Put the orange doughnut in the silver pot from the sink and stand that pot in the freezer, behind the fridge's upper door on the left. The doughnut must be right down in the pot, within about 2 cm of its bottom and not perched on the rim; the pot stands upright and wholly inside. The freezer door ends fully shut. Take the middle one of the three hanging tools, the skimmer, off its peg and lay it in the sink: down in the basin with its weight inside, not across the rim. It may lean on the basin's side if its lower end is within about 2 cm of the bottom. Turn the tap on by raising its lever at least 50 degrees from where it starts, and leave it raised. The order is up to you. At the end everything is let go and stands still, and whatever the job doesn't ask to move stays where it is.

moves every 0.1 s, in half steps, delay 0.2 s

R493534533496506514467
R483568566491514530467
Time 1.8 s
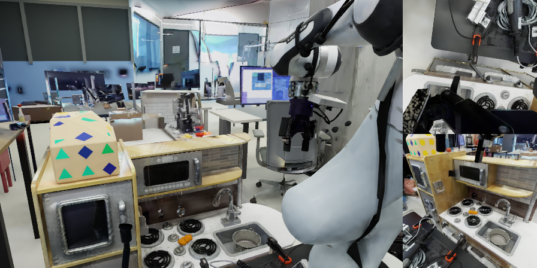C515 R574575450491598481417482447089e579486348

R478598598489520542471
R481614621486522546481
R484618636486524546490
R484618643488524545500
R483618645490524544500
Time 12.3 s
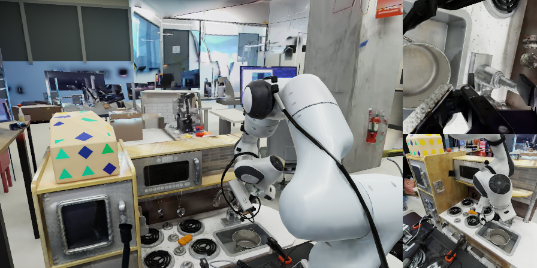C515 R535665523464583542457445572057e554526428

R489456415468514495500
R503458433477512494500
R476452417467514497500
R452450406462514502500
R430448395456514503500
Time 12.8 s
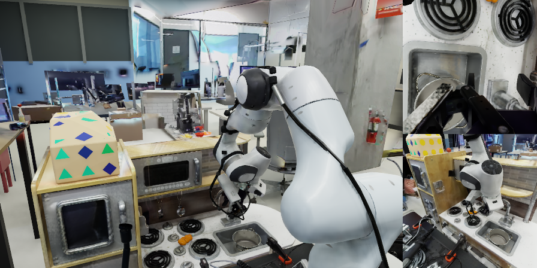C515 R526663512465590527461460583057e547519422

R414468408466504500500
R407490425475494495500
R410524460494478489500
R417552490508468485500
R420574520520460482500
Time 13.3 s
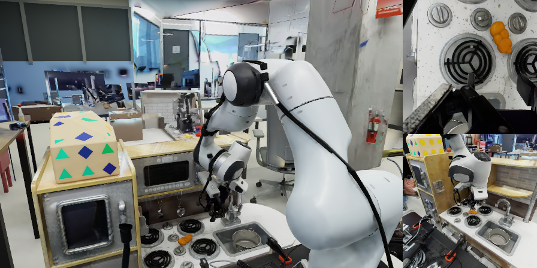C515 R503661497464593508460477589057e537518417

R419590544527456483500
R415598557534452487500
R413598562537450489500
R446568561530464493500
R481536553520478496500
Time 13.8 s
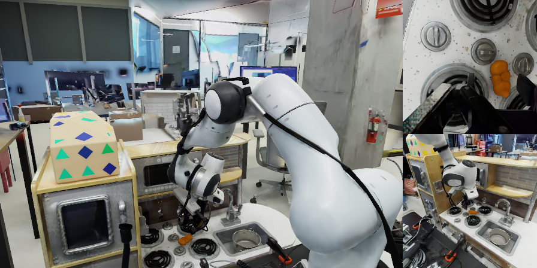C515 R482677496469595509435472571057e527529419

R508506548514490497500
R519486544512494498500
R522478541511496499500
R525478534510496497500
R525484525506498499500
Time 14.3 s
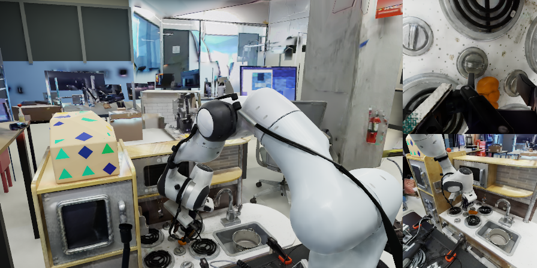C515 R477684499469594512429469564057e524538422

R518488513
R508490502
R499492494
R493492490
R494494489
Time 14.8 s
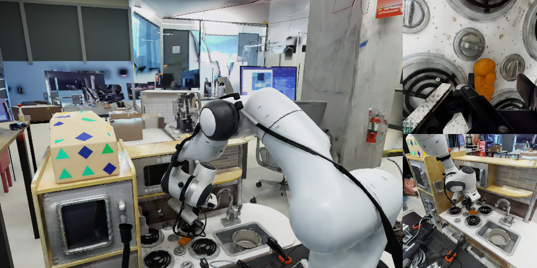C515 R481682504470594515429467562057e525538423

R500498491
R505500493
R508500494
R507500496
R504498498
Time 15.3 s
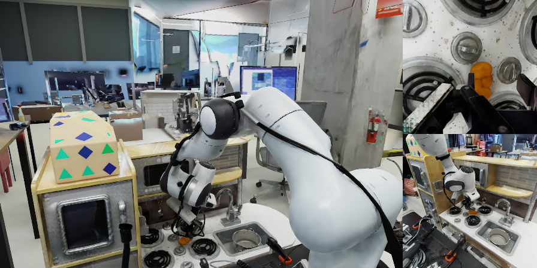C515 R479682503469594515429467562057e525538423

hold
hold
hold
hold
hold
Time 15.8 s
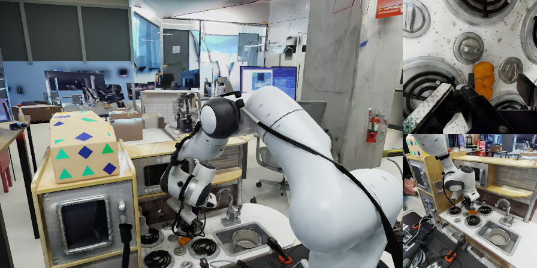C515 R480681502470594515429467562057e523538422

R497520506497502486500
R492536511496502471500
R484554513494504460500
R471570518496504454500
R467578522496502463500
R473582526498500471500
R482582530497500481500
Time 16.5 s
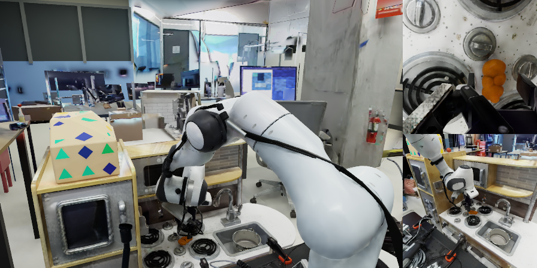C515 R480686502489599510425485564057e514543417

R489576531495500487500
R488556529498500492500
R483538523
R480524518
R480516513
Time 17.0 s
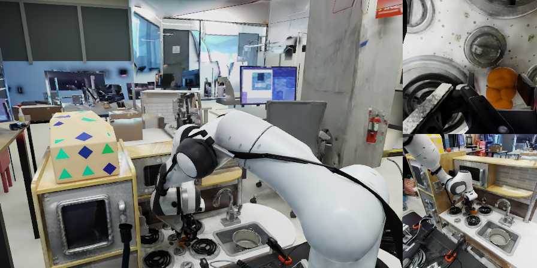C515 R481696504498600509424492565057e509555415

R482516509
R484516509
R484514509
R486512508
R492506506
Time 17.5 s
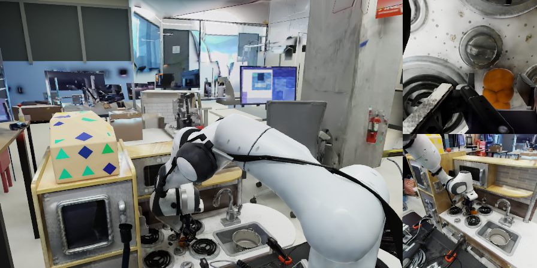C515 R479697505498600508424493565057e509557415

R496500505
R496496502
R497494499
R499494498
R499494498
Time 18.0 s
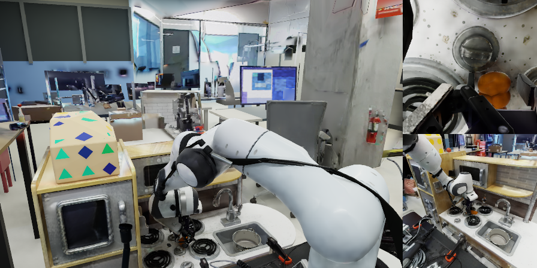C515 R479699506498600509424493564057e508560415

R499494498
R498494496
R498494496
R499496498
R501496497
R501496497
R501496497498500501460
R501496497498500501460
R501496497498500501460
R500498496498500501460
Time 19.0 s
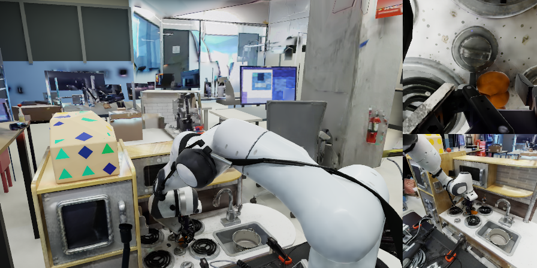C515 R478699506499600509424493564044e508560415

R500500496498500501462
R500500496498500501462
R500498496498500501462
hold
hold
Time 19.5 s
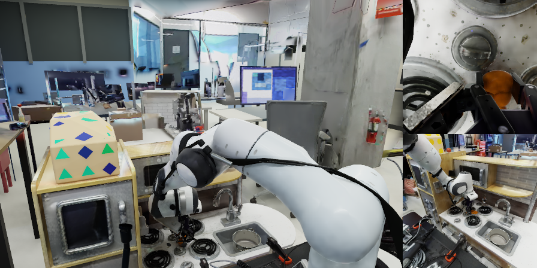C515 R478698506499600508424493564038e508560415

hold
hold
R499476498502500504490
R500452500506500506490
R521416489508494519490
R544388476510490527490
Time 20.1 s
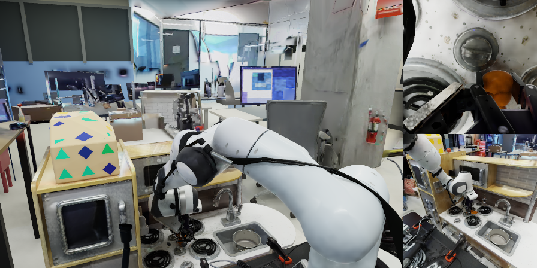C515 R478697505498600508424493565038e510555416

R592402480505472522490
R630422489500458513490
R657450504499446503490
R665472516500440496490
R663488521500436491490
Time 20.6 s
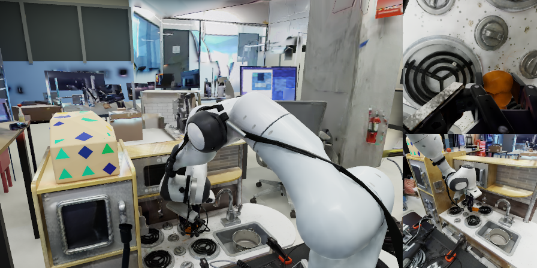C515 R492682504486599507416484551038e520539419

R656496521499436489490
R653498522501434488490
R653498527501434488490
R654496529501434488490
R655496530501434488490
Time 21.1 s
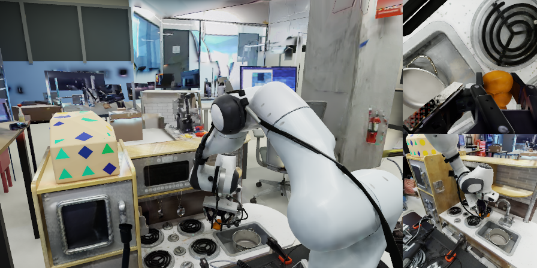C515 R523681508491600502401491514038e536533426

R649508529503436489490
R643522530503438489490
R604556524502450492490
R567588519502462492490
R533612519502472492490
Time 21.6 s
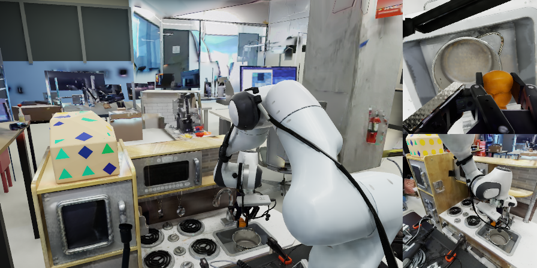C515 R549681511497600499403496477038e546534431

R516626525505480493490
R509626534506486494490
R512618539509490495490
R516610542509494495490
R518604542510496497490
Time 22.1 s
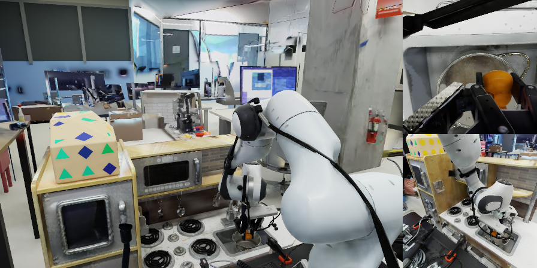C515 R551698508499600496406497466038e549544435

R517580541510496497490
R522568536508496498490
R520548533508496498490
R516530534508496498490
R515522533508496498490
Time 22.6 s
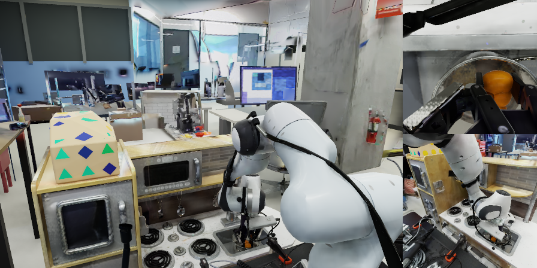C515 R552708509499600496406497466038e549554437

R514520531508496498490
R513522525507496496490
R511518517505498497490
R505512509
R503504505
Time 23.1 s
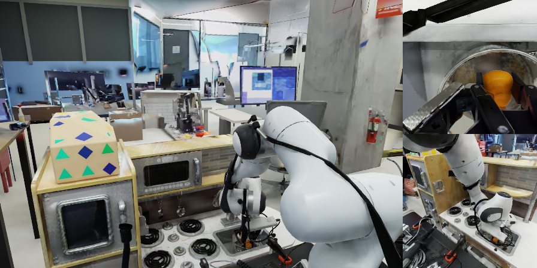C515 R553710513499600499407499464038e550557438

hold
R500494500
R501494497
R502494495
R502496495
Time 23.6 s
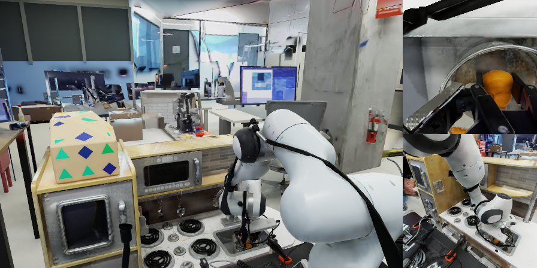C515 R553711514500600500407500464038e550559438

R502496495
R499496494
R499496494
R499496494
R499496494497500499514
R499496494497500499509
R499494494497500499509
R499496494
R500448491498494501500
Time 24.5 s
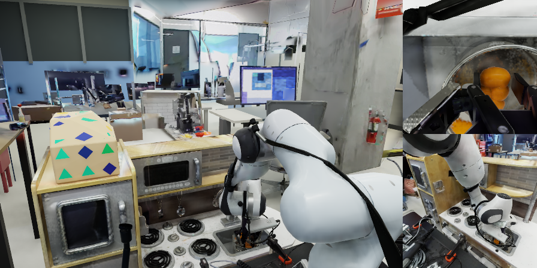C515 R554711514500600500407500464047e550558438

R502400490498488501500
R501356488498480501500
R497330481496474500500
R482336462489458497500
R468352445483444493500
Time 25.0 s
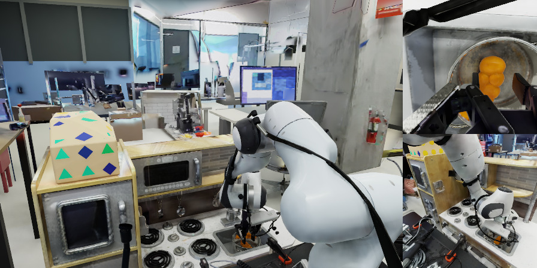C515 R554697515501600500410501457047e549548436

R455390433480434488500
R449422430480430484500
R448446433481428481500
R448458437482426480500
R450460445486426478500
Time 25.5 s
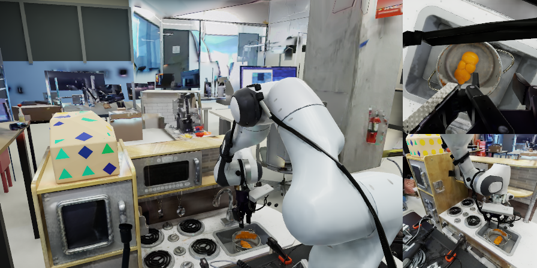C515 R546676505511599490434500425047e545529427

R452458449488426477500
R453454450489426476500
R451452451492424477500
R449450452494424476500
R448450450497426477500
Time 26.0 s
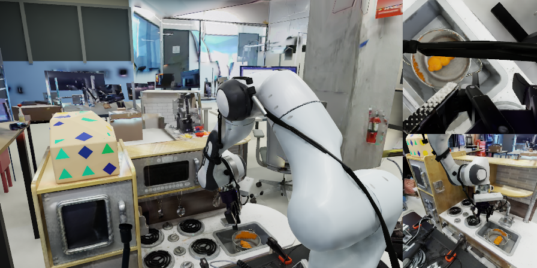C515 R536669494531595492476500403047e534522419

R447450451500426475500
R444450451503426476500
R440450451506426477500
R435452451508426477500
R428452450512428480500
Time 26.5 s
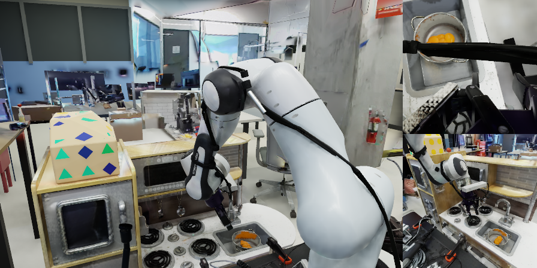C515 R527661484549587510524498403047e525515407

R424454448516428483500
R419454446518430483500
R415454443519430485500
R410454442523432488500
R404454440524432489500
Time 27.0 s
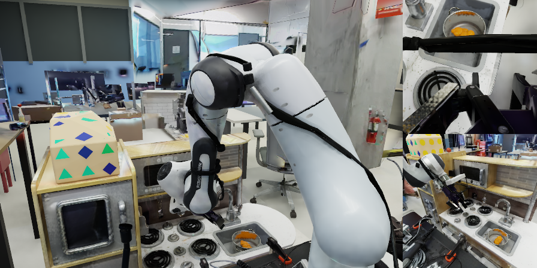C515 R514653474551575542567496426047e519509391

R401454438525432491500
R400452436528432492500
R398448437531434495500
R394446434532434496500
R389444433534434500500
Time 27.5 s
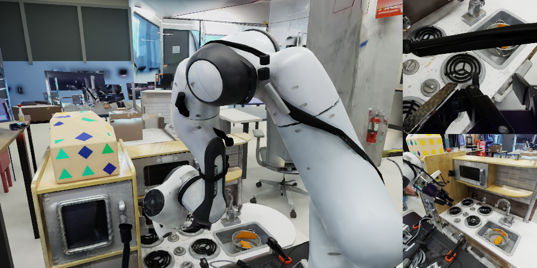C515 R497646462531561573593497464047e517504375

R385444430535434502500
R381444426535434506500
R377446423536434508500
R376448421536434512500
R376450421534434516500
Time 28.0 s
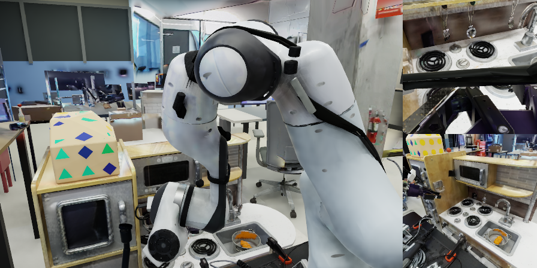C515 R477637449494541591600497508047e517501364

R378452420532434517500
R380452419531432520500
R379458427527436522500
R379464435524438523500
R398484471516458517500
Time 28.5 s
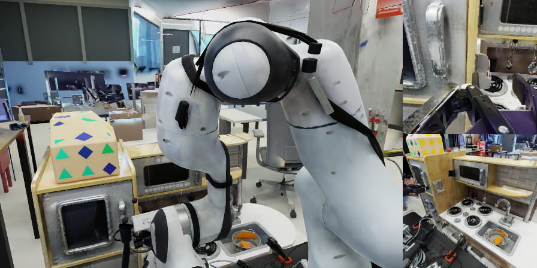C515 R455626434451518585587498550047e517502356

R419500505508474511500
R432512530502488508500
R435516548500496504500
R449516545
R464520535
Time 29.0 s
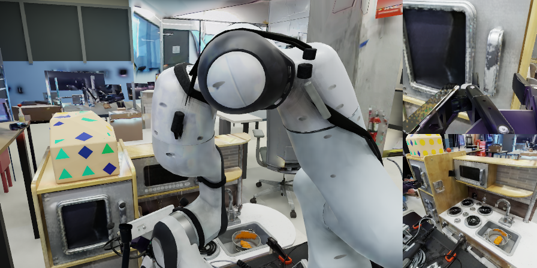C515 R443622431434507575575498566047e514504355

R474522523
R479522516494500501500
R480522513494500501500
R480520513494500501500
R484518513
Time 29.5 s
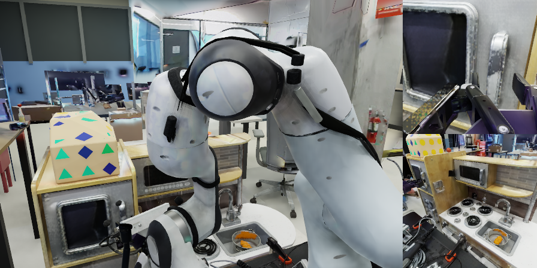C515 R440622434434506575575498566047e511506356

R489514508
R493510504
R496506497
R500502496
R501498497
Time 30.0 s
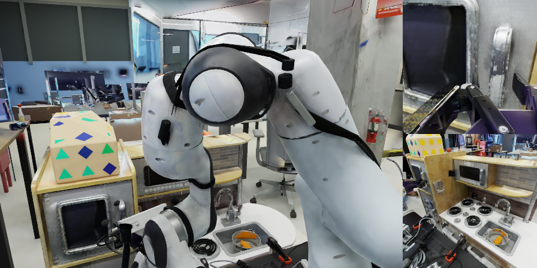C515 R438625436435507575575500566047e510508356

R504496498
R502496499
R502496499
R502496499
R502496499
R502496499
R502496499
R504496500500500500460
R504496500500500500460
R506498499500500500460
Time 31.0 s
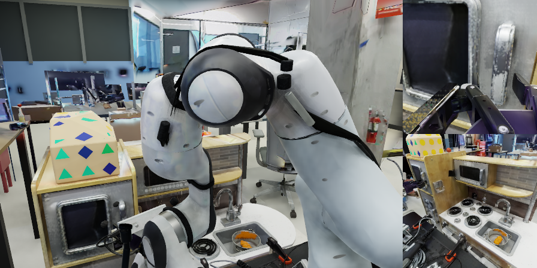C515 R438625436434507575575500566044e509508356

R506498499500500500466
R502498495500500500475
R501498493501500502479
R503498489501500502479
R505498484501500502479
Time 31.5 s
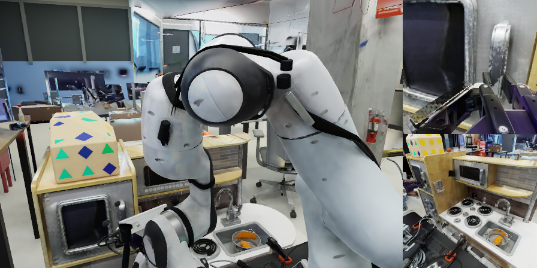C515 R439625437435508575576500565022e510508356

R510498459
R515498435
R515498410
R516498394
R510498383
R505498382502494499490
R502498406502494499490
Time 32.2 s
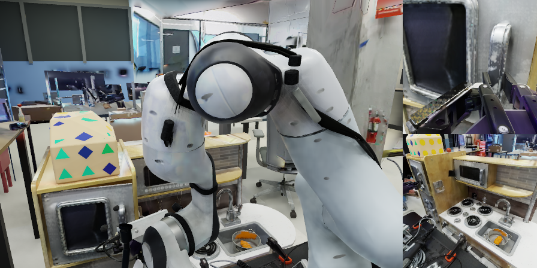C515 R440625428437507577577501563023e511506355

R498498433502492499490
R497498456502494499490
R497498470
R498498471
R498498471
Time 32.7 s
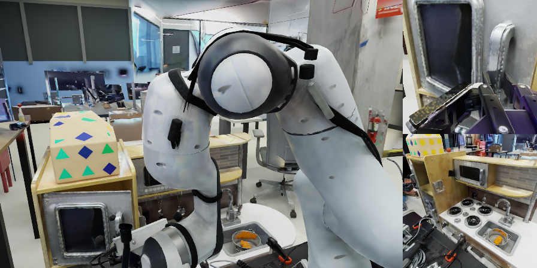C515 R441625420436508577577501564023e513505351

R498498471
R499498478
R500498487
hold
R500498504
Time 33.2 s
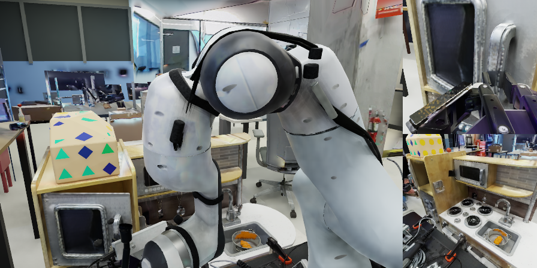C515 R440625415434508575575500566023e513505350

R499498507
R499498507
R499498507
R499498507
R499498507
R499498507
R499498507
R499498507
R499498507501502502514
R499498507501502502513
R499498507501502502513
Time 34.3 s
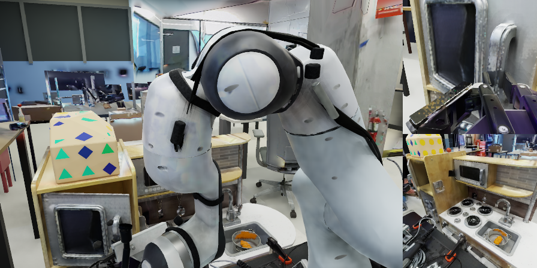C515 R440625415434508575575500566023e513505350

R499498507501502502513
R537504514494502494500
R575506521489504488500
R610506545479504482500
R634502564469504476500
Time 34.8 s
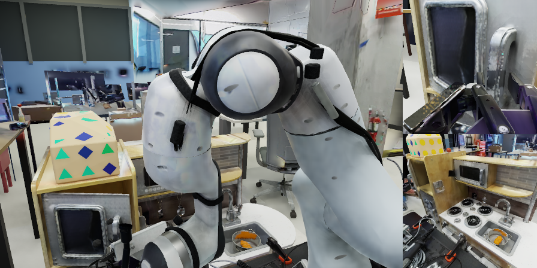C515 R442625416435507576576500565036e516503352

R634482580457510466500
R628460581448514462500
R590428563442518459500
R560404540440520460500
R529394521441518466500
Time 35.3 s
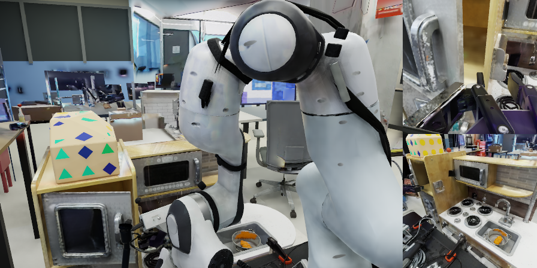C515 R463625433448537577583499556036e534493363

R507398510443516469500
R496412505446514475500
R494434506454510477500
R492458502463504481500
R485462501464504483500
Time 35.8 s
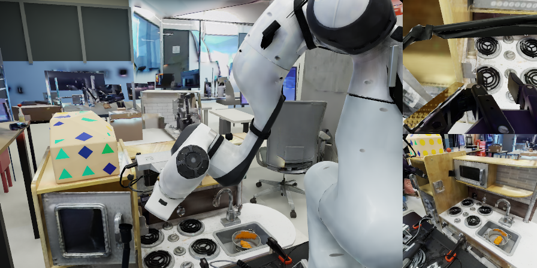C515 R467607439471570566592501540036e563485370

R478462501461504482500
R449466489459504483500
R421468479459504483500
R398486457468500483500
R383506447478498485500
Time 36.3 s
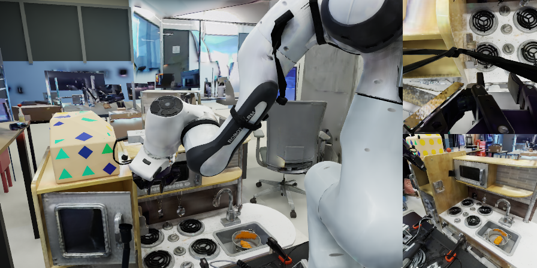C515 R462598439482587546595504531036e565485370

R385522430485502485500
R391528420490506485500
R398524407492508486500
R402520398492508489500
R405516394493504490500
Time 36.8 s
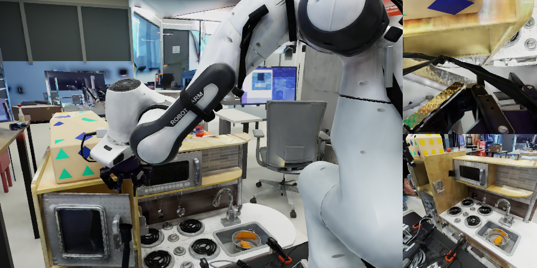C515 R443598424488593534596503527036e553486368

R407514394494500492500
R408512400496496493500
R407512407499494494500
R413512422502492495500
R418510433504492495500
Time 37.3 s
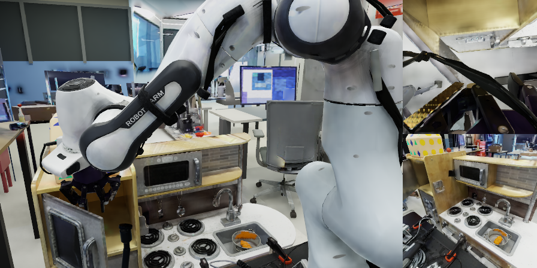C515 R427598404490595528596502527036e542489363

R473500487504488495500
R522488536504482495500
R569478579503478496500
R600468603504474498500
R623472607504474500500
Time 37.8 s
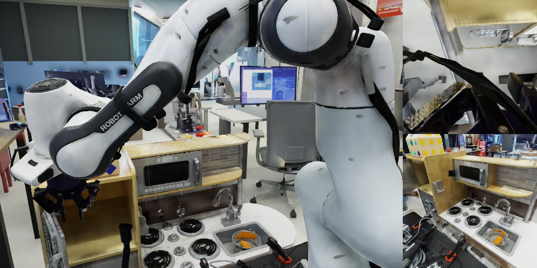C515 R422596402489595529594501533036e539489362

R632482597506476503500
R635506582507484505500
R635528573510490506500
R633552562513500507500
R630568555513510507500
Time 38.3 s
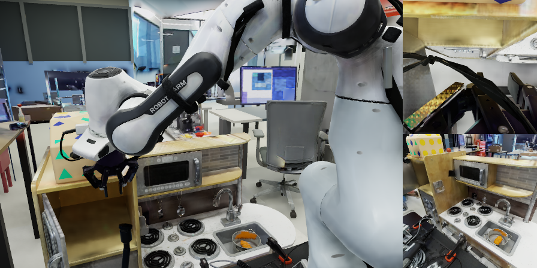C515 R444593424487594532592499539036e554486367

R623582547515520508500
R618592543516526509500
R613596541516530509500
R611600542515532508500
R605602548514532506500
